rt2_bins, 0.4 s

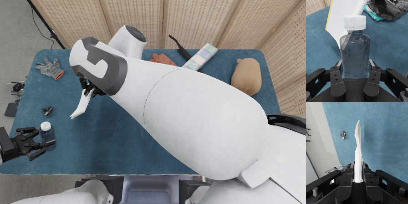R 397 250 248, -23 62 -75, -9 -78 -62, 13. L 232 425 162, 49 -54 -69, -74 -68 1, 49. Camera 138 -18 841, 37 3 -93, 5 -100 -1

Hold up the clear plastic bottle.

0 126 171 119 127 128 135 255 128 128 128 128 128 128 226
